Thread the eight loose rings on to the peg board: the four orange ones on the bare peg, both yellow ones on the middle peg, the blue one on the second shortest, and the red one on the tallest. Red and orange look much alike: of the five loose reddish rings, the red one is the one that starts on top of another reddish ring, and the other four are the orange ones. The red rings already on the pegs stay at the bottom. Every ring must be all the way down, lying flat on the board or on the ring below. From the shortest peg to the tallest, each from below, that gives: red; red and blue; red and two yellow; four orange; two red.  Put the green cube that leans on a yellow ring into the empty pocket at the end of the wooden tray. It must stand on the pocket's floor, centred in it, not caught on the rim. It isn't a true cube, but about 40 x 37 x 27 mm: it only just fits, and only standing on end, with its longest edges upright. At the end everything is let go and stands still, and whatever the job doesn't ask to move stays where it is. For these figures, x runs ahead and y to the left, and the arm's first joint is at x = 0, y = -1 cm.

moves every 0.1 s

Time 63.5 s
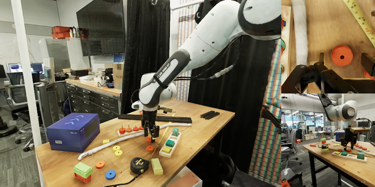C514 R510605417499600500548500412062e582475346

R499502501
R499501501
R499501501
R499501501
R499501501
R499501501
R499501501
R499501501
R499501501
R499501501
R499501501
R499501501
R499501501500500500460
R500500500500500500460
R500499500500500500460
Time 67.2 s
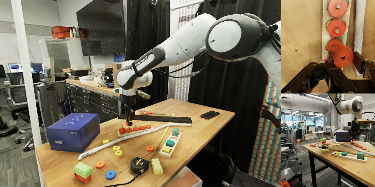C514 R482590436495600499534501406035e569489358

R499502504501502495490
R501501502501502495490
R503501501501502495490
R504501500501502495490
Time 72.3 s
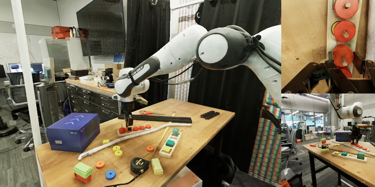C514 R480599438499600500532501405035e565495361

R503500497
R503500497
R503500497
R502500498
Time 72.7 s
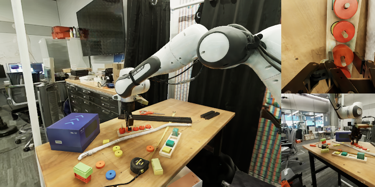C514 R481599438499600501532501405035e565494361

R501500498
hold
hold
hold
R500500500499500499540
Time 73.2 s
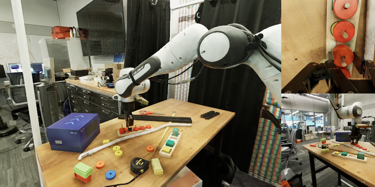C514 R481599438499600500532501405035e565494361

R500499500499500499540
R500498500499500499540
R499495501500500500538
R498486501500500500529
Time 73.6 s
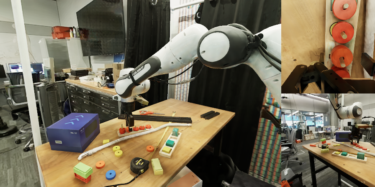C514 R481600437499600500532500405062e565494361

R498477501500500500520
R495465490500504500511
R491456479500508500500
R485462461499520500500
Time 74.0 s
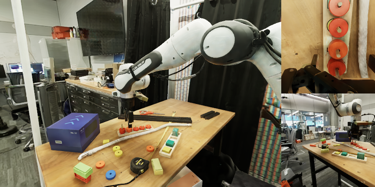C514 R480592435499600500529501404082e566491358

R481472446499531499500
R479487435499542499500
R479498431499549500500
R481513438500554501500
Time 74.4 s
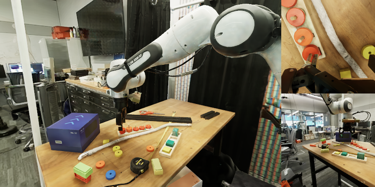C514 R474589417501600500490500400082e566486350

R483524446500557502500
R488533459500550502500
R490536469501543502500
R492531481501532502500
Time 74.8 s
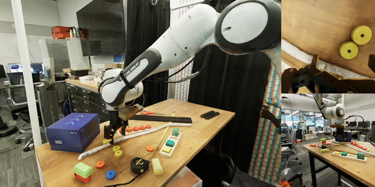C514 R471599402501600499447500415082e564484345

R491525488501524502500
R490518494501516502500
R489513498501510502500
R489507501501507503500
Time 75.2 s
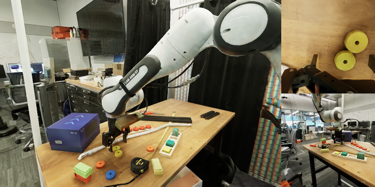C514 R471604399502600500436501423082e562485344

R489503503501505503500
R490501503501504502500
R490500503500504502500
R490500503500504502500
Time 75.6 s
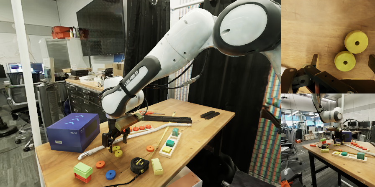C514 R471605399501600500435500424082e562485344

R490500503500504502500
R490500503501503502500
R491500503
R493501502
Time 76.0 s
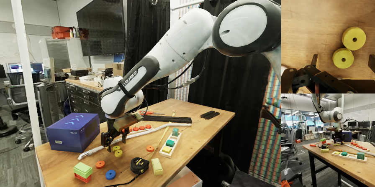C514 R469605399499600500433500426082e561485343

R496501502
R498501502
hold
hold
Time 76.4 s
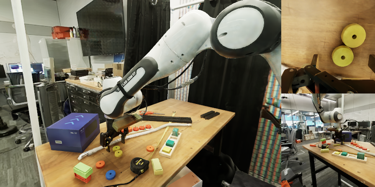C514 R468605400499600500433500426082e561486343

hold
hold
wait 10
R501500500500500500460
R500500500500500500460
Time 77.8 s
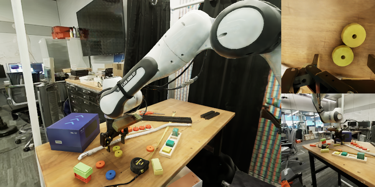C514 R468605400499600500433500426075e561486343

R500500500500500500460
R500500500500500500460
R500500500500500500460
R500500500500500500460
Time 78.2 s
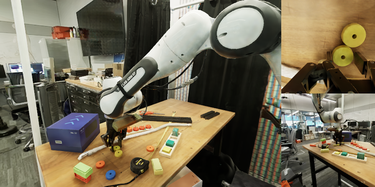C514 R468605400499600500433500426038e561486343

R500500500500500500460
R500500500500500500465
R501494501500500500465
R502488502500500500465
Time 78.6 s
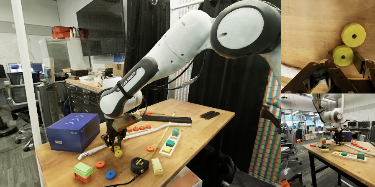C514 R468605400499600501433500426036e561486343

R504474504500495500490
R507460506500490499490
R521446518499479499490
R534437529499471498490
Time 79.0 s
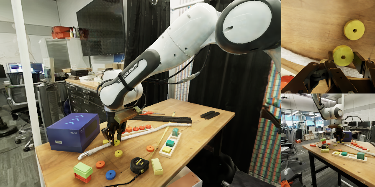C514 R469596403498600501442500418036e564483343

R551450544500466498490
R561467554500465498490
R565486559500463498490
R566499559499463498490
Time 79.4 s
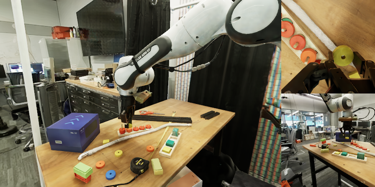C514 R485585421498600501473501404036e572479346

R548510551499462498490
R529515543499462498490
R507518530499464499490
R492519524499466499490
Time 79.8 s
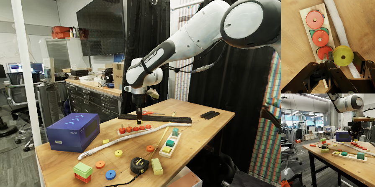C514 R496588434498600501505501400036e575481351

R486517519499473499490
R486514517500479498490
R489510514500487498490
R493507513500492498490
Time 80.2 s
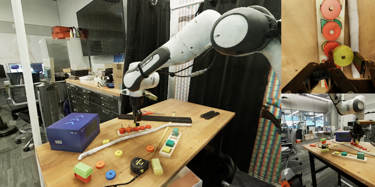C514 R492592437498600500527501404036e572485356

R496504510500495498490
R498503509500497498490
R500502507499498498490
R500501506499498498490
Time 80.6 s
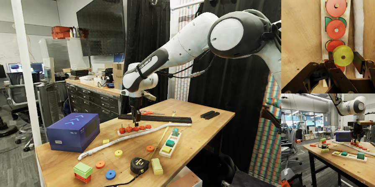C514 R491593439497600500529501404036e571487357

R501501505499498498490
R501501505500498498490
R501501504500498498490
R501501504500498498490
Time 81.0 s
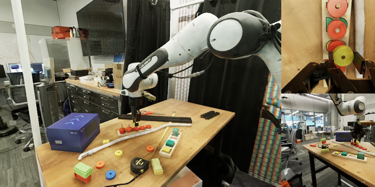C514 R491593439498600500530501404036e570487357

R501501503
R501501503
hold
hold
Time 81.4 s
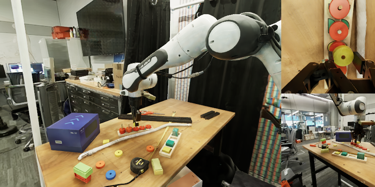C514 R491594440499600500531501405036e570488358

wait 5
R499502500
R498504501
R498505502
R497505503
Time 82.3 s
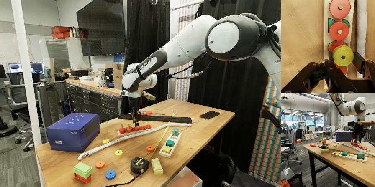C514 R491594440499600500531500405036e570488359

R497504503
R497503503
R497502504
R496502504
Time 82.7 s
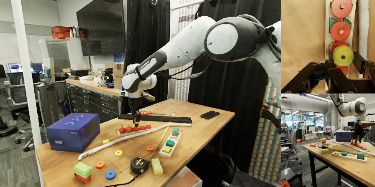C514 R491595441499600500531500405036e569489359

R497502503
R498503502
R499503501
R499502501
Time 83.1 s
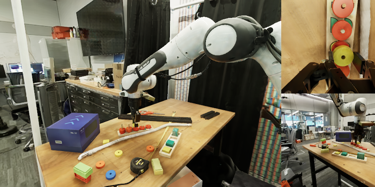C514 R490595441499600500531500405036e569490359

R499501501
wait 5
R499505500
R499509499
R499513499
R499515499
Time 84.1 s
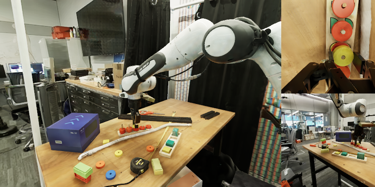C514 R491598441500600499531499405036e569490360

R499512500
R498507500
R498503501
R498502501
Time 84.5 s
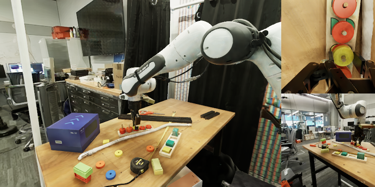C514 R491600441500600499531499405036e568491361

R498502501
R498502501
R499502500
R500502499
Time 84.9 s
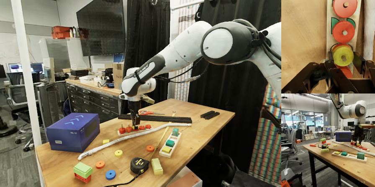C514 R490600441499600500531500405036e568491361

R501502498
R501502497
R502502497
R502501497
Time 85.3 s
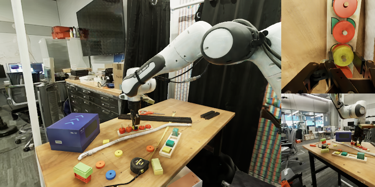C514 R490600441499600500531501405036e568491361

R501500499500500500540
R500499500500500499540
R500498500500500499540
R500495500500500500538
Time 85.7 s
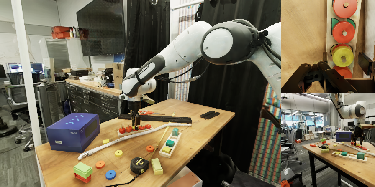C514 R490600441499600501531501405058e568491360

R499486500499500500529
R500477499499500500520
R504464489499504500511
R510453478499508499500
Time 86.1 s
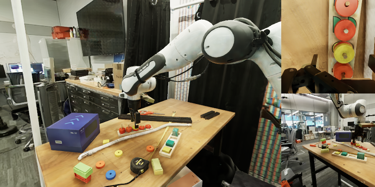C514 R489596442498600502530502405082e569489359

R521457455498516499500
R531466435497522499500
R539484421497526499500
R542497417498528499500
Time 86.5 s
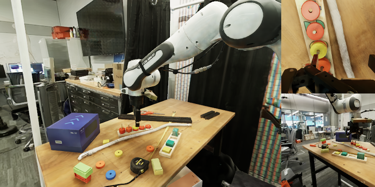C514 R493589431499600501515501401082e574481351

R541515421498530500500
R541527426499530501500
R536531439499530501500
R531530450499531501500
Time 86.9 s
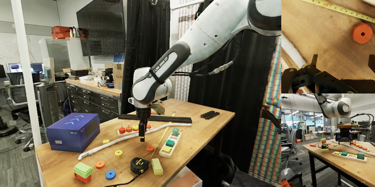C514 R504599408501600501484501401082e581473341

R523521464499526502500
R517513474499521502500
R512505482499514502500
R509500487499509502500
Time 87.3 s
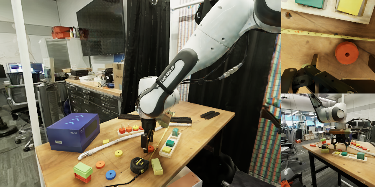C514 R508607400501600501468501405082e582472339

R505495492499506501500
R503492495499505501500
R502490497499504501500
R501490498499504501500
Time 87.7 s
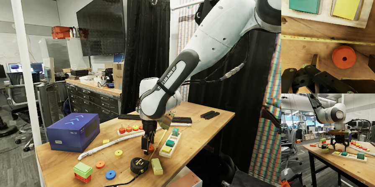C514 R509608399500600501466501406082e583472338

R502490498499503501500
R502491498499503501500
R502492498499503501500
R502494497
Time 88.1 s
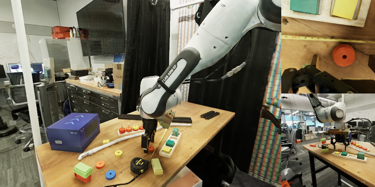C514 R509606399499600501464500407082e584471337

R502496497
R502499498
R501500498
hold
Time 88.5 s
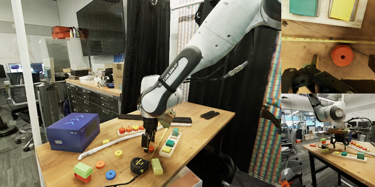C514 R510605398499600500463500407082e584471336

hold
hold
hold
hold
R499500502
R499500502
R499500502
R499500502
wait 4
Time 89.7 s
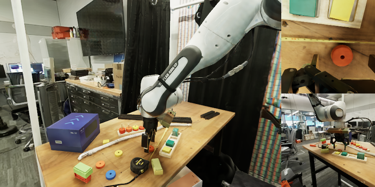C514 R510605398499600500463500407082e584471336

hold
R500501500500500500460
R500500500500500500460
R500500500500500500460
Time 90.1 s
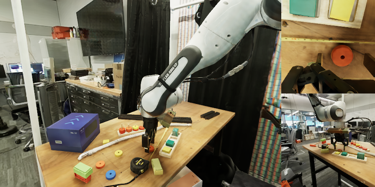C514 R510605398499600500463500407070e584471336

R500500500500500500460
R500500500500500500460
R500500500500500500460
R500500500500500500460
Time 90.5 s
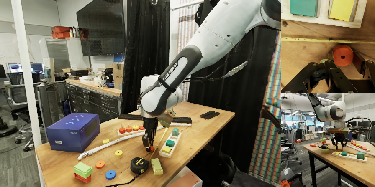C514 R510605398499600500463500407035e584471336

R500500500500500500465
R500494501500500500465
R499488501500500500465
R498474504500495500490
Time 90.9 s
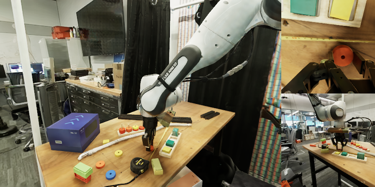C514 R509604399500600500463499407035e585471336

R497461505501490500490
R492443515501483500490
R488431524501480501490
R477443544501478501490
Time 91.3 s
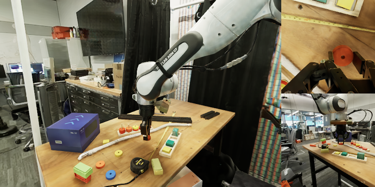C514 R505589403499600499476499403035e587470335

R469460560501477500490
R461486571501476499490
R453506578500476499490
R454522571500476498490
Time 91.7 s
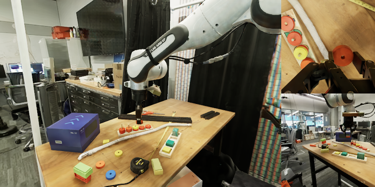C514 R496579420498600501498501400035e581474342

R457529561500476498490
R464529547500476498490
R470524536500476499490
R477517527500480499490
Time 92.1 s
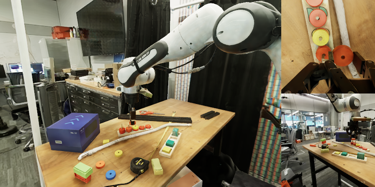C514 R486587432499600499520499402035e570484353

R483512522501483500490
R487509517501488500490
R490508514501492500490
R493506511501495499490
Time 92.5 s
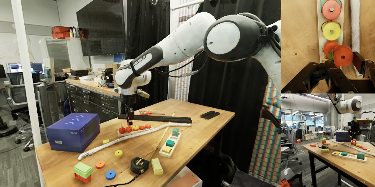C514 R483589435499600499529499404035e567489356

R495506509501496499490
R497505508501497499490
R498504507501497500490
R498504506
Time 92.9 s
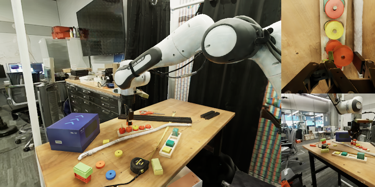C514 R482590436499600499529499404035e566490357

R499503505
R499503505
R499503504
R499503504
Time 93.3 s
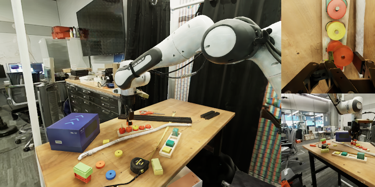C514 R482590437499600499531500405035e566490358

R498502502
R498501501
hold
hold
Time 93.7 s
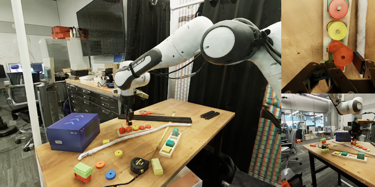C514 R482591437499600499532500405035e566491359

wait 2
R499502502
R499504504
R498505504
R498505504
R497504504
R497503505
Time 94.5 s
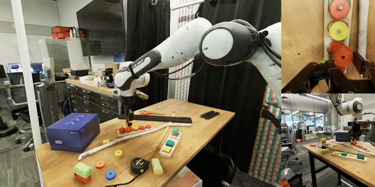C514 R481592438499600499532499405035e566492359

R497502505
R497502504
R498503503
R499503502
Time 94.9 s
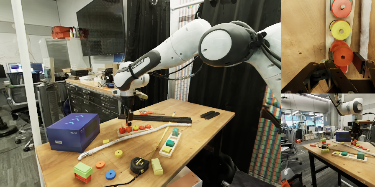C514 R481592438499600499532500405035e565492359

R499503502
R499503502
R499502502
R499501502
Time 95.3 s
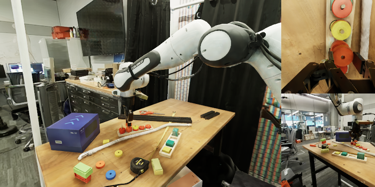C514 R481592438499600499532500405035e565493360

hold
hold
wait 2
R500505500
R501509499
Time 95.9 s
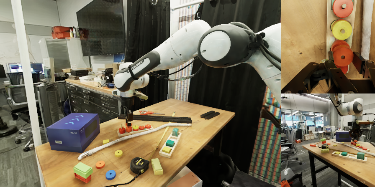C514 R480593439499600500532500405035e565493360

R501513499
R502515498
R502511497
R503507497
